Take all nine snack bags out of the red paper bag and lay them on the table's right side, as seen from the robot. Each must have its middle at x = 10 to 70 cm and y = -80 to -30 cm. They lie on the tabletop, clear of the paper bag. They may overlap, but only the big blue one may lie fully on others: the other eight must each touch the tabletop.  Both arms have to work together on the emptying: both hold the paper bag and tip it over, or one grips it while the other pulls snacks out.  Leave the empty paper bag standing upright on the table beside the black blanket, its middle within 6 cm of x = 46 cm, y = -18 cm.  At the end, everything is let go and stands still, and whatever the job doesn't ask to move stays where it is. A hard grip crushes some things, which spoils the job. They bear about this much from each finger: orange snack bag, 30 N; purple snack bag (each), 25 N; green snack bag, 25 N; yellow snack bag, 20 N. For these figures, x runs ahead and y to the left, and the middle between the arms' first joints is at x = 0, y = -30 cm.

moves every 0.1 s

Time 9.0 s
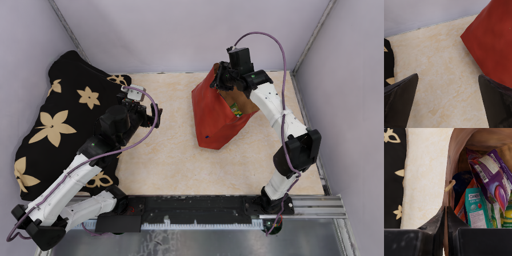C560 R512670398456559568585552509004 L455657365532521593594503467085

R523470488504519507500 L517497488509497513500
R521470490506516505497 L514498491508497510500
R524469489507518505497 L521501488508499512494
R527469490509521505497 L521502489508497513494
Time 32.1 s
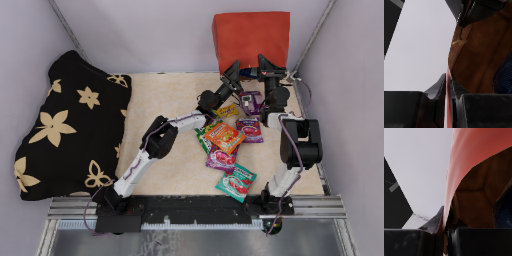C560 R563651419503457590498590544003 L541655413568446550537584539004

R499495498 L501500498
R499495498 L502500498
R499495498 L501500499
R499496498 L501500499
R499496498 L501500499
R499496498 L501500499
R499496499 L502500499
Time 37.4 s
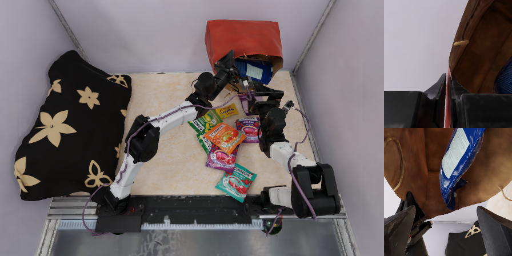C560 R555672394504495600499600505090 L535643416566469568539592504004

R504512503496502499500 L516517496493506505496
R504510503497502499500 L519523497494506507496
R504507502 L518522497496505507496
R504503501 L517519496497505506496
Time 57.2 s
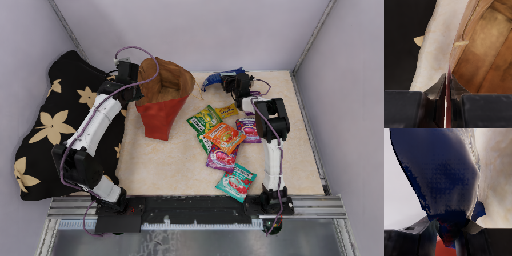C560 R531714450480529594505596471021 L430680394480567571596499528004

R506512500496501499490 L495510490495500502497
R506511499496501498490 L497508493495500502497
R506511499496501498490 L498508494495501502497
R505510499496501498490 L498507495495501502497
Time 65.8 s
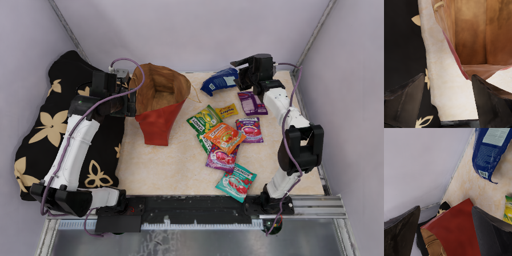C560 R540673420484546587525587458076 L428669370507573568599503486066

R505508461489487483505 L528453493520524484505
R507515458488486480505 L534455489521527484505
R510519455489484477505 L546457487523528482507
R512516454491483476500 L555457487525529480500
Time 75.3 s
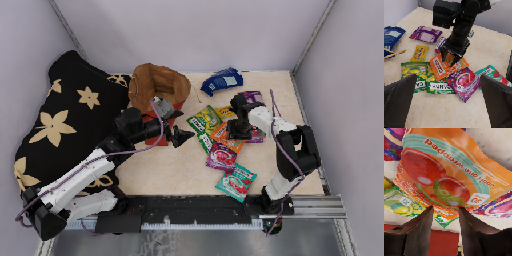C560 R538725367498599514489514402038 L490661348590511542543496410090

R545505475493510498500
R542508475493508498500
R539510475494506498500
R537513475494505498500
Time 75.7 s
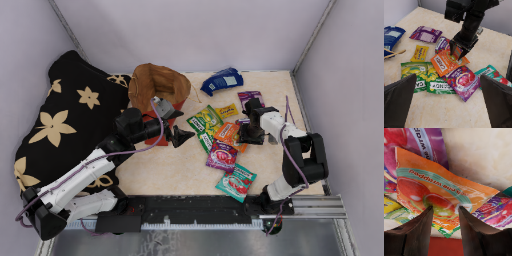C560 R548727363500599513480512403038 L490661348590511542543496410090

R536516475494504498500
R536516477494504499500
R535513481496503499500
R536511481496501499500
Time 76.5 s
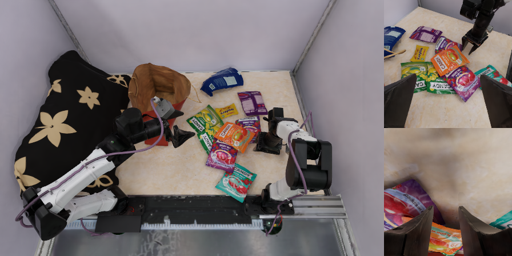C560 R567734356503600509472510404038 L490661348590511542543496410090

R492464492499493500500
R488447494500493500500
R486437495500492501500
R490456489497494501500
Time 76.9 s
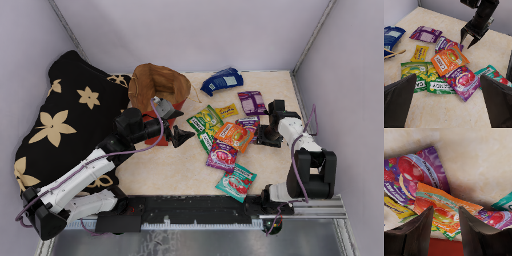C560 R564717361503598520479520404038 L490661348590511542543496410090

R495478481492496501500
R497496478490497501500
R497499481491498501500
R498498486493498501500
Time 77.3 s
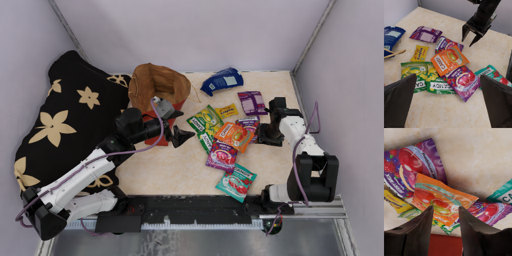C560 R563717358503599516479516404038 L490661348590511542543496410090

R498498488494498501500
R498497490495498501500
R498497493496499501500
R499499496
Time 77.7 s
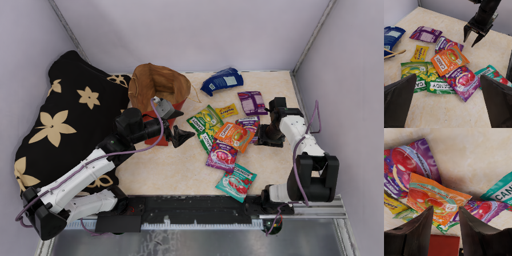C560 R563716355503599512481512403038 L490661348590511542543496410090

R499500498
hold
hold
hold
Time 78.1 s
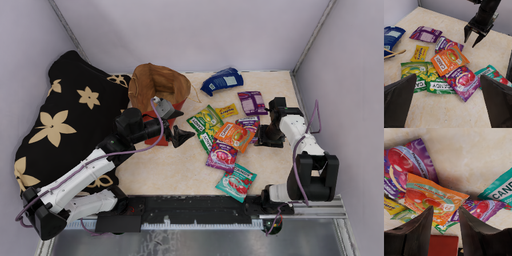C560 R563716355502599510481510402038 L490661348590511542543496410090

hold
hold
hold
R488499510501498500487
R476499519501497500487
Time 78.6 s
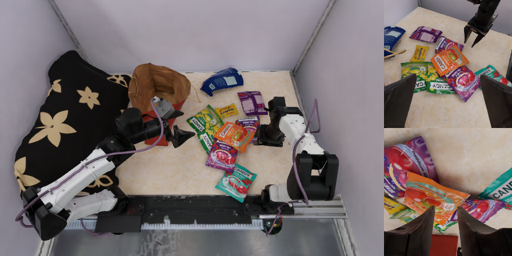C560 R561716356502599510483510402030 L490661348590511542543496410090

R468498525501496500491
R467498528501498500500
R468498530501499500500
R469497530502500501500
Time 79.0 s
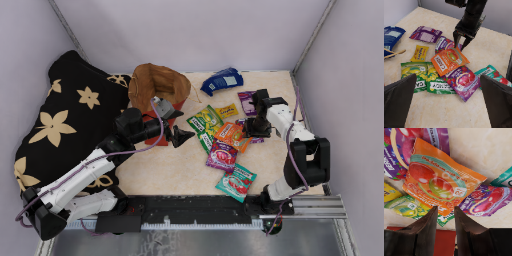C560 R549715364500599510492510401025 L490661348590511542543496410090

R468499529501500501500
R468499528501500500500
R468499527501500500500
R468502527500499500500
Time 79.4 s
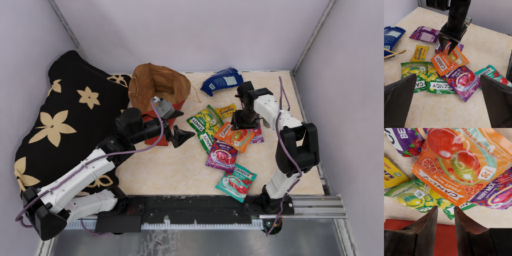C560 R538715374498599512497511401025 L490661348590511542543496410090

R469504525500499500500
R473505522
R472510521499499499500
R472513521499499499500
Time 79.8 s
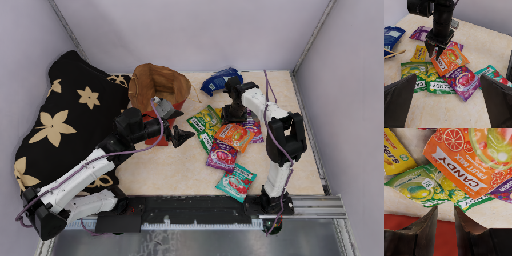C560 R527717382497599512501512401025 L490661348590511542543496410090

R481512516
R486519511
R491523509500502499500
R493528510
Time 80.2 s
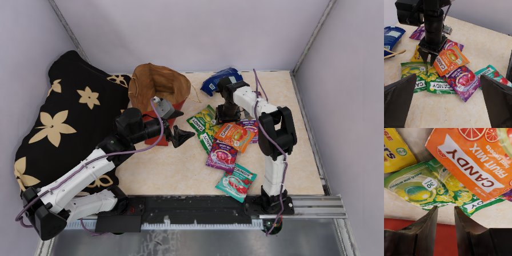C560 R522723384498600509504509400025 L490661348590511542543496410090

R494534510
R497526508502503500500
R500518503501503500500
R512511494500505499500
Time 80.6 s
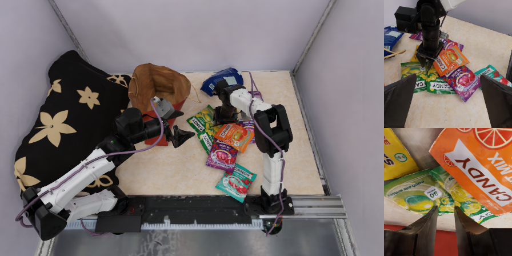C560 R520729387497599510504510401025 L490661348590511542543496410090

R522508486500508499500
R532507478499510499500
R536497479501512500500
R539491482503513500500
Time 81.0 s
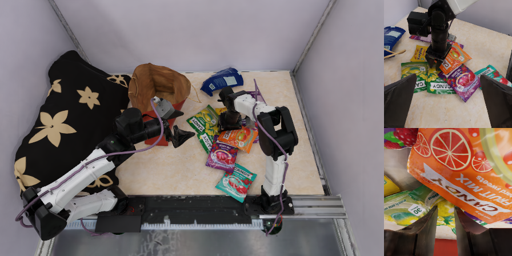C560 R527732379499600506498506400025 L490661348590511542543496410090

R538492483503513500500
R537496480502512500500
R537498479501512499500
R538500477501513499500
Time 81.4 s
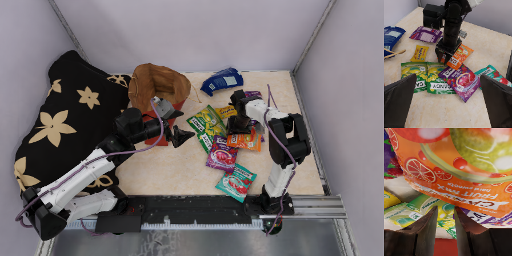C560 R537730374498600508489508401025 L490661348590511542543496410090

R538502476500513498500
R538505475500514498500
R538507475499514498500
R537508475500515498500
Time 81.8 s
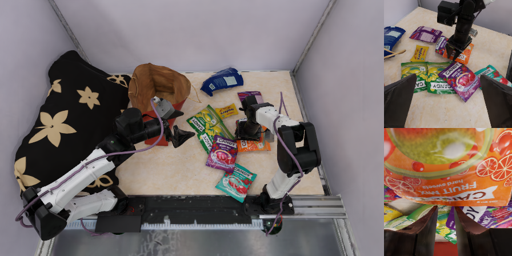C560 R546731367499600507478507403025 L490661348590511542543496410090

R536509476500515498500
R534508477501514499500
R534508478501514499500
R534510477501513498500
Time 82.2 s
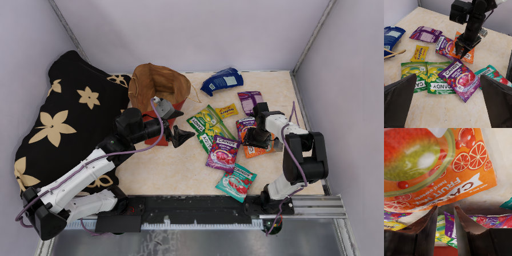C560 R556733360500600507467506406025 L490661348590511542543496410090

R534510476501512498500
R525509482500509498500
R517508486499506498500
R506488494500498497500
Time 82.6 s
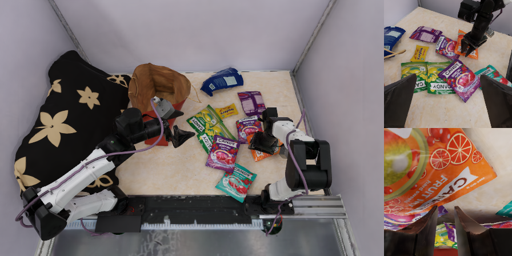C560 R561734356500600508459507409025 L490661348590511542543496410090

R501469497502493497500
R498451499503490497500
R496438502505488497500
R497456496502490497500
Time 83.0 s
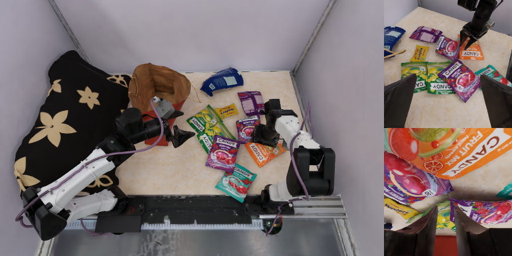C560 R560719360500599515467514407025 L490661348590511542543496410090

R500480488498494497500
R503499483495497498500
R504504486495499498500
R504503490497499498500
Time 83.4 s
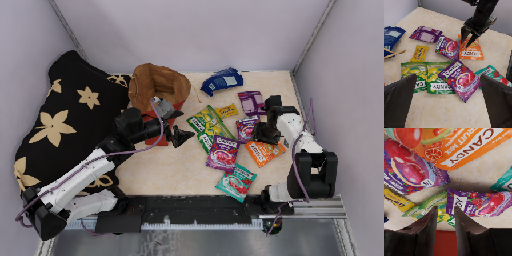C560 R559716358500599513470512405025 L490661348590511542543496410090

R504502493
R504502494
R503502496
R503502497
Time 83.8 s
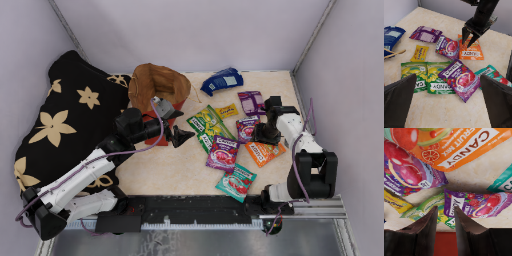C560 R560716357500599511471511405025 L490661348590511542543496410090

R502502497
R502502498
hold
hold
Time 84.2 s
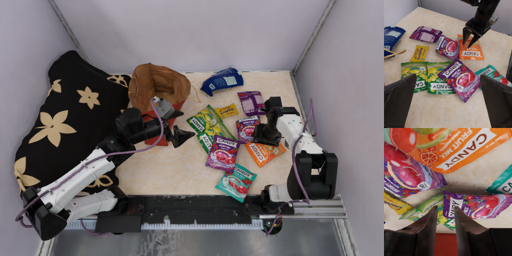C560 R560716357501599511471511405025 L490661348590511542543496410090

hold
R490499489500492500500
R481498477500484500500
R473497467499477499500
R469496463499474499500
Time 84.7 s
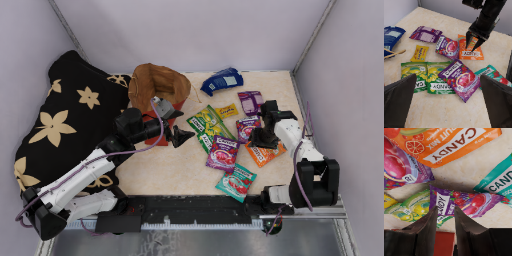C560 R555716351500599512485512402025 L490661348590511542543496410090

R470497462498473499505
R472500461497473499505
R472500461497473499506
R472499461497473499500
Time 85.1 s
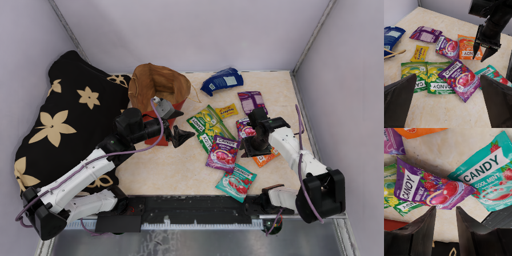C560 R544715339498599511514511402031 L490661348590511542543496410090

R472499461497473499500
R473499461497474498500
R482500472497483498500
R483502472497484498500
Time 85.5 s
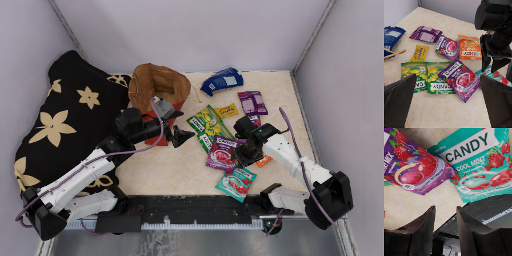C560 R535714329496600509540510409032 L490661348590511542543496410090

R483504471498484498500
R483504472498485498500
R481506469498486499506
R481508469498489498506
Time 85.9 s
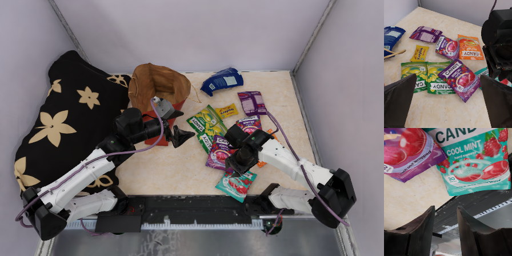C560 R530716319496600507557508418035 L490661348590511542543496410090

R480510466498489498500
R477513467498490499500
R477517470499492499500
R478517476499494499500
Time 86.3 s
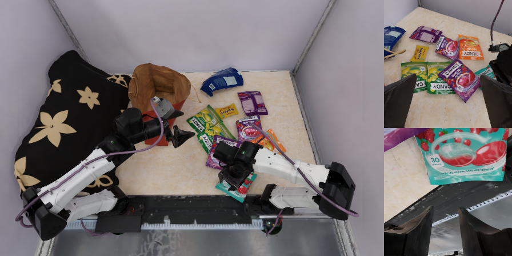C560 R524719307497600504571505430037 L490661348590511542543496410090

R479524482499497500500
R480529488500499501500
R483536493
R484539497501502502500
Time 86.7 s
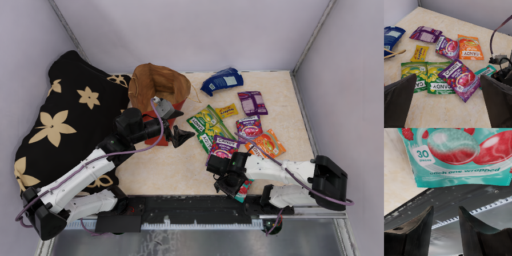C560 R522729301500600502575501434037 L490661348590511542543496410090

R485527502501504503500
R485514504501504504500
R493503510502507505500
R505502514501509503500
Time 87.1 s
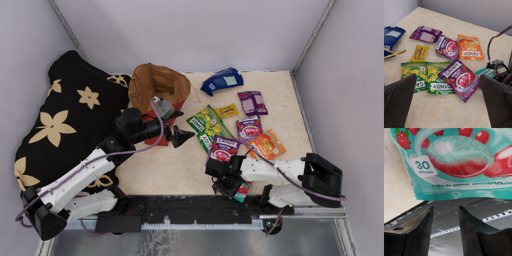C560 R521734302499600503574503433037 L490661348590511542543496410090

R517502517501512502500
R522501519501512501500
R524502517500511501500
R526503515499509499500
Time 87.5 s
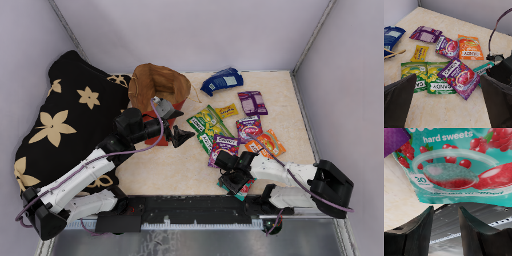C560 R527734309496600505563507423037 L490661348590511542543496410090

R529504513498509498500
R529503512498508498500
R529503511498507498500
R529503511498507498500
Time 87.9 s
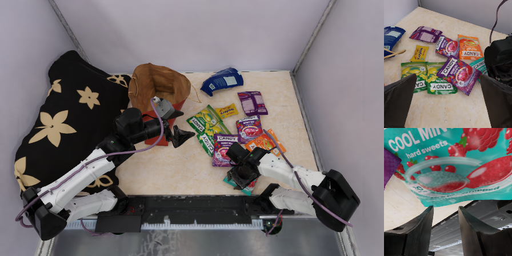C560 R536734314497600506553507415037 L490661348590511542543496410090

R520503506498503498500
R511503501
R501481496499493500505
R496459495500488500505
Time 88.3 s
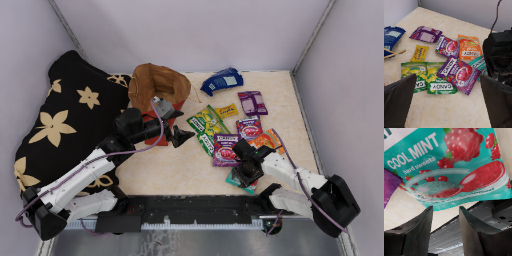C560 R539733315498600506552506415040 L490661348590511542543496410090

R495443500503484500507
R494435507506482499500
R504445511507481495507
R512453512508481491505
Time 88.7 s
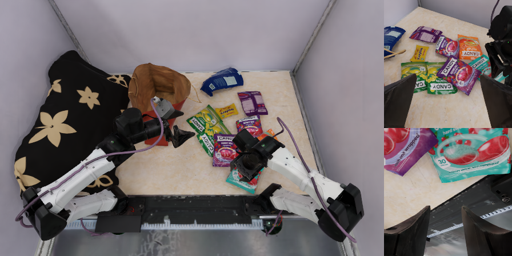C560 R537715319495599515565514425048 L490661348590511542543496410090

R517459518511480490509
R518461523513480489506
R519462528515480489509
R519461531516479489506
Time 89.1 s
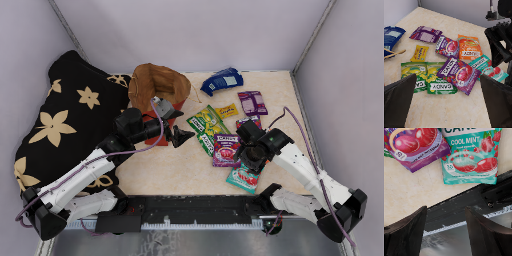C560 R541703325499596527579517441058 L490661348590511542543496410090

R518461533517479489509
R517460535517479489506
R516460536518479489509
R516459536518479489505
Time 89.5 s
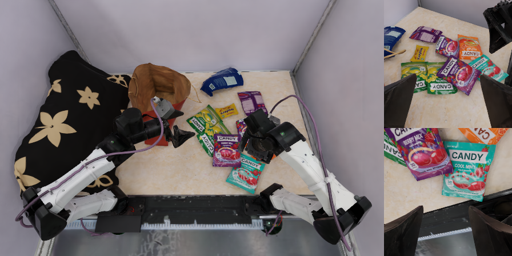C560 R547692332501591541590517459068 L490661348590511542543496410090

R515458537519478489508
R513456540520478490505
R512455543521478491509
R511453544522478492506
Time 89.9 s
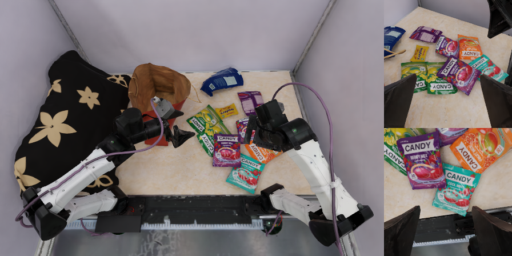C560 R553682340502584554597512479078 L490661348590511542543496410090

R509452545522477492509
R506451545522476493506
R503450546523475494509
R502449546523474494506
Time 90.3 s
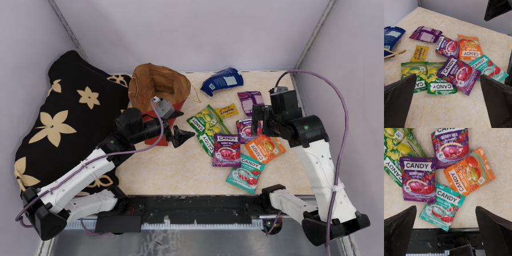C560 R558672348499575566600504497088 L490661348590511542543496410090

R498459537519479497500
R493468529515484499500
R489478521511489501500
R489481518509493502500
